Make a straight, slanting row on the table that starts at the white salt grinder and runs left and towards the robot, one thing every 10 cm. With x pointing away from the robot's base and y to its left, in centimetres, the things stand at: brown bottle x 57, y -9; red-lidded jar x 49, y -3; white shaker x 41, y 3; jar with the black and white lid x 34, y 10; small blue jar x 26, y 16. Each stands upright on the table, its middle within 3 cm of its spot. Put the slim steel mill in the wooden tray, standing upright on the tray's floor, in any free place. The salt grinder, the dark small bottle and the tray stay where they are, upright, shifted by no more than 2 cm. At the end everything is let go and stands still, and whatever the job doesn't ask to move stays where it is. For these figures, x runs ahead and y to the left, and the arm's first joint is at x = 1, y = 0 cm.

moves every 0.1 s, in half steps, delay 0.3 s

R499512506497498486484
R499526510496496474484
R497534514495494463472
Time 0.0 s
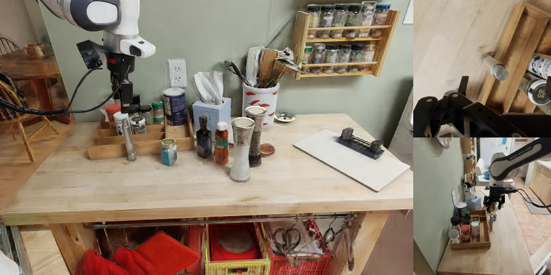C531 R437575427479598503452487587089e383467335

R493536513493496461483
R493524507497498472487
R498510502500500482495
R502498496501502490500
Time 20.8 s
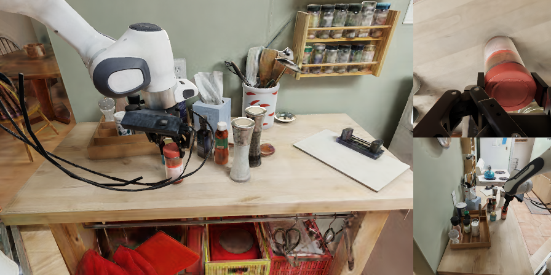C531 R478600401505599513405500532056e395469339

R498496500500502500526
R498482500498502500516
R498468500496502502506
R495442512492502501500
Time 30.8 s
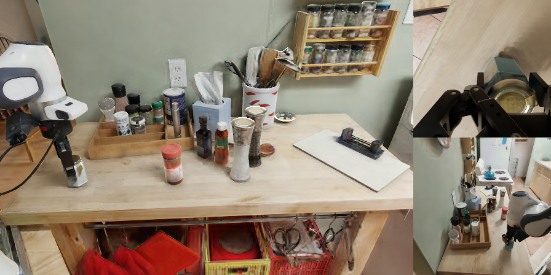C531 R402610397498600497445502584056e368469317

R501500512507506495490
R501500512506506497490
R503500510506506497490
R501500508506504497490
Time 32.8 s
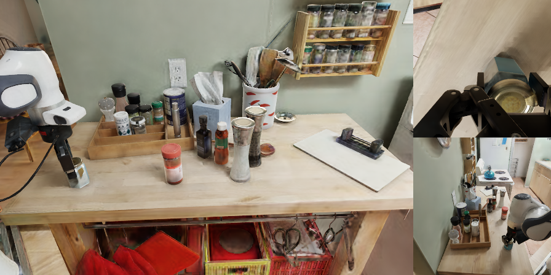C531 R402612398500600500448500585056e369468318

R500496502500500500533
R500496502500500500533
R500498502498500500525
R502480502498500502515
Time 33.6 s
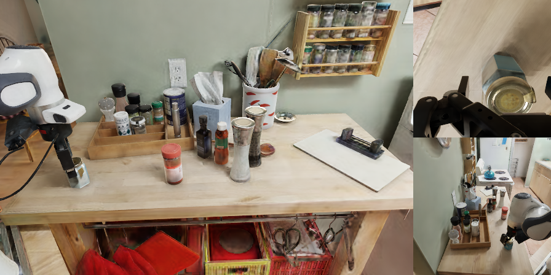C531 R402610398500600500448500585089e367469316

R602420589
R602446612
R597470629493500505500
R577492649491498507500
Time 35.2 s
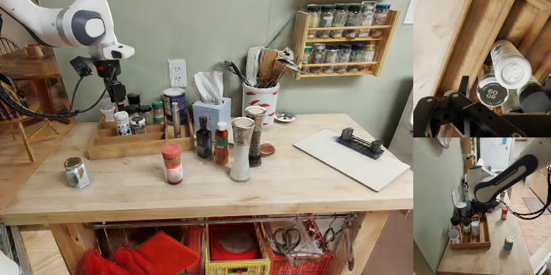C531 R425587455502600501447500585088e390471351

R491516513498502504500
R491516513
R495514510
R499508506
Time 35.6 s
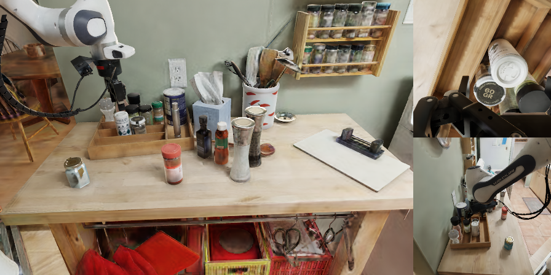C531 R425588456501600500447500585088e391471353

hold
R502498500
R502496498
R502496496
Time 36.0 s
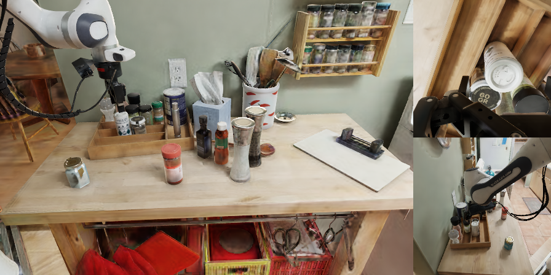C531 R424590458500600500448500585088e392472355

R500496496
R500496496
R500496496
R500496496
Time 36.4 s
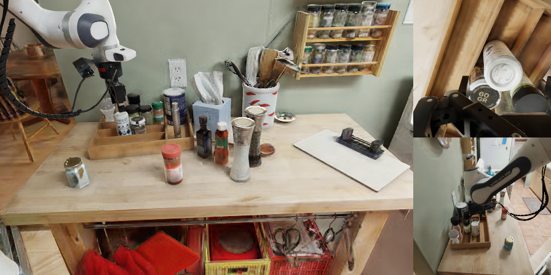C531 R424590458500600500448500585088e392472355

R500496496
R500496496
R498520496
R498538496
R498552496
R498548500
R498548504
R499546506
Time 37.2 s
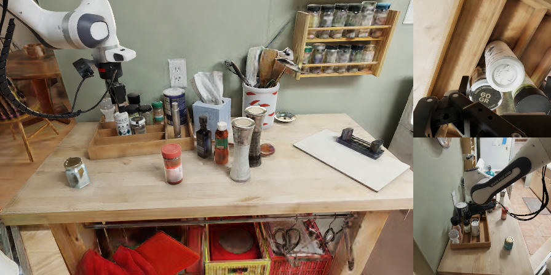C531 R424591457500600499448501585088e392472355

R499544508
R499542508
R499538508
R499538508
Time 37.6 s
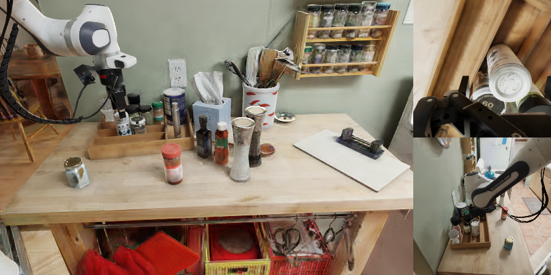C531 R424596456500600499447501585088e394473357

R499536506
R499534506
R499528506
R499522506
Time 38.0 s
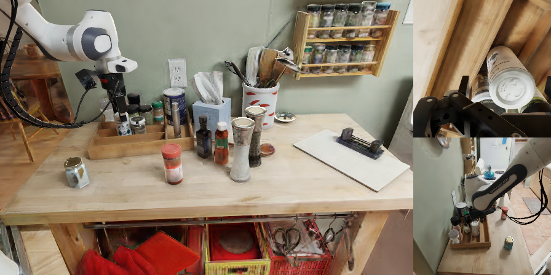C531 R424599457500600499447501585088e395474358

R499518506
R499516506
R500516504502502500460
R500512502500502500460
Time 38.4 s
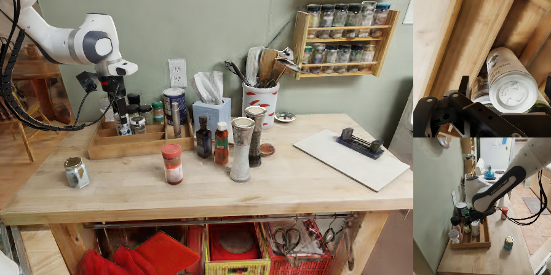C531 R424601457500600499447501585088e395475359

R500508502500500500460
R500502502500500500460
R500498500500500500460
R500496500500500500460
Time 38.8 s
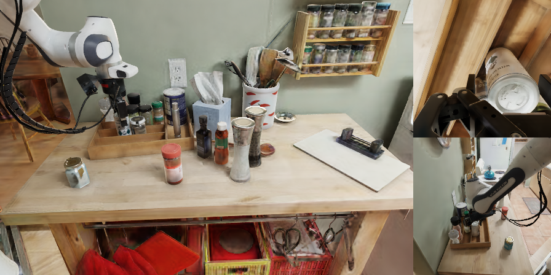C531 R424603457500600500448500585065e396475360

R500496500500500500460
R500496500500500500460
R500496500500500500460
hold
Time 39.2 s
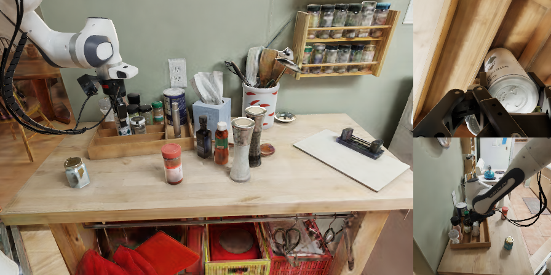C531 R424603457500600500448500585051e396475360

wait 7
R500476500
R500454500
R500416500
R496384496
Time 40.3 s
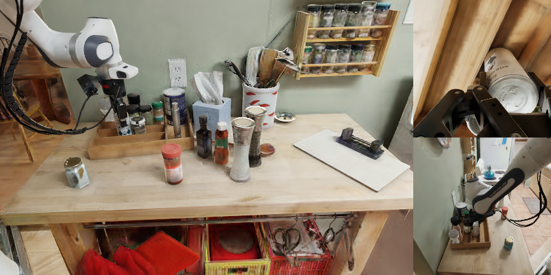C531 R424603457500600500448500585051e395475359

R495378486
R494384475498500502490
R495426443498500504490
R500464414498502504490
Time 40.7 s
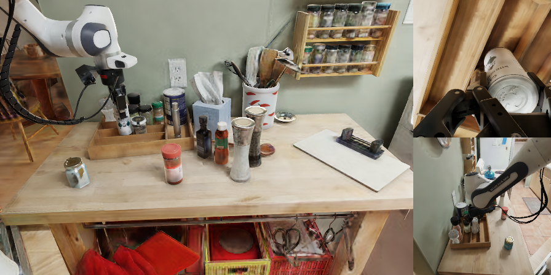C531 R425590458501600500450500586051e392472355

R511504380498502504490
R519528353498504504490
R530538340500506502490
R539540339502506500490
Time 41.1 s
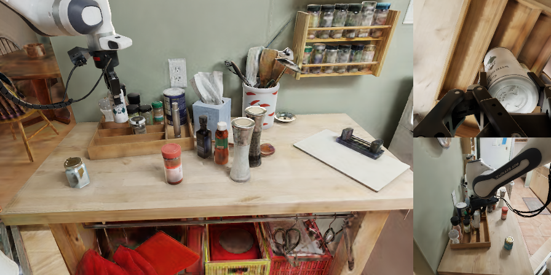C531 R425580451501600500452501588051e386469346

R550538344504506500490
R558538351504506498490
R569538360506506499490
R574540368506506499490
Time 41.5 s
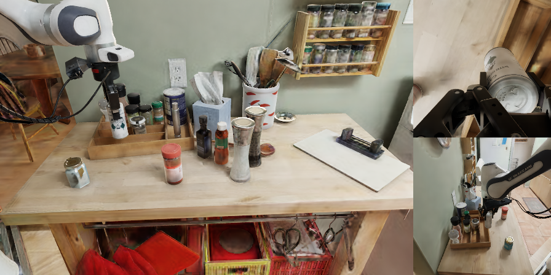C531 R431586429500600497457502590051e381467336

R574544386504504498490
R573546400504504498490
R561550425
R551552442500500498490
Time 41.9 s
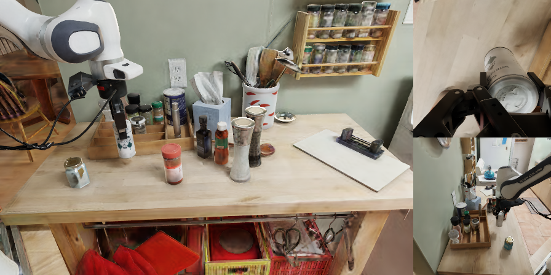C531 R442591410499600499462501593051e379467330

R535554465
R526556478
R517552489
R513548493
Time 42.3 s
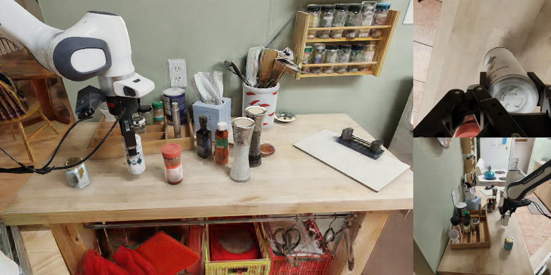C531 R450597400499600500466500594051e380467330

R513536493
R511526493
R511518493
R511512493
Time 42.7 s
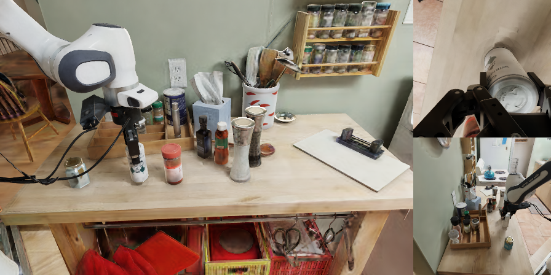C531 R451603399499600500466500594051e383467332

R511510493500494498490
R511510493500494498490
R509510493
R505508494
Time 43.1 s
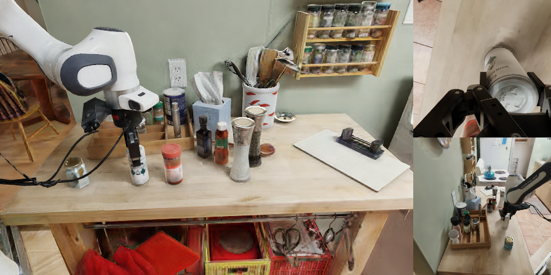C531 R451603399499600500466500594051e384467334

R500506498
hold
hold
hold
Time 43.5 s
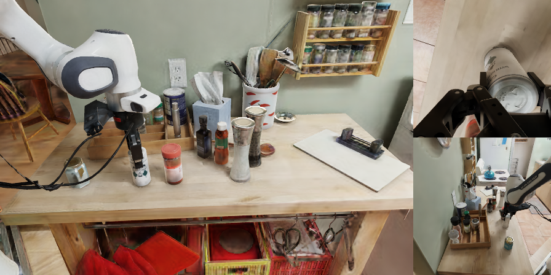C531 R452605398500600500464500593051e385467334

hold
hold
hold
hold
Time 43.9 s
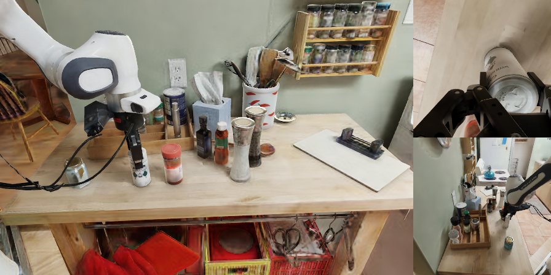C531 R452605399500600500463500593051e385467334

R500498500500502500534
R500496500500502500534
R500496500500502500534
R500496500500500500526
R502474502500508500517
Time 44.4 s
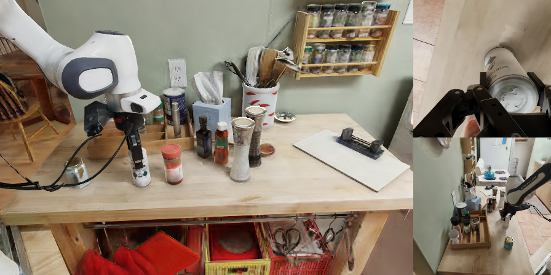C531 R452605399500600499463500593058e385467334

R504450502500514500507
R524416506500524500500
R541388510498532502500
R577388519498538502500
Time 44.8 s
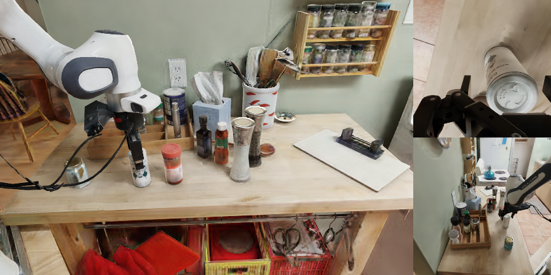C531 R453603399501600500465500594085e384467333

R606398528498542504500
R631430538498544504500
R648462547495546506500
R660494556495546508495
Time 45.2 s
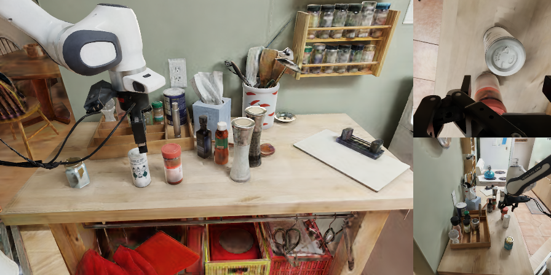C531 R462587401502600502480499598085e382467332

R665514565493546509495
R666524571493546509494
R668526575493546509500
R652524572493540509500
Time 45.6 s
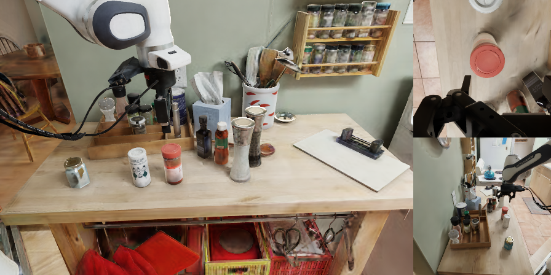C531 R482580407504600503502497600079e392469338

R635522566493536507500
R607518556493530507500
R584516546493524505500
R555512531493516505500
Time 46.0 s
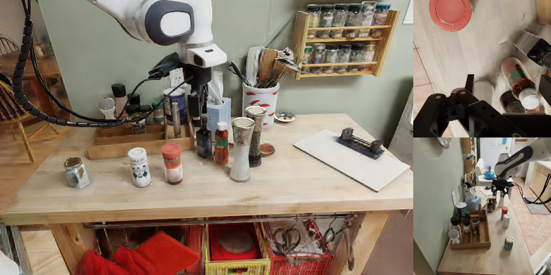C531 R503581416502600502522497598078e408475349

R532510519493510505500
R517510510493506505500
R510508505494504503500
R506508503496504504500
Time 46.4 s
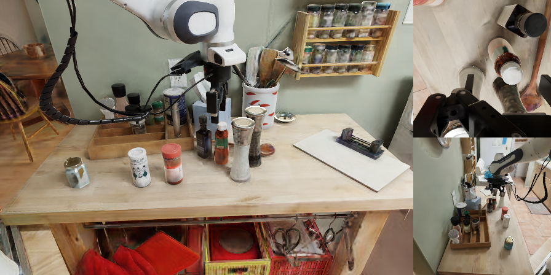C531 R512582422501600502530498595078e417480354

R504510500496504504500
R504510500496502504500
R502508502
R502506504
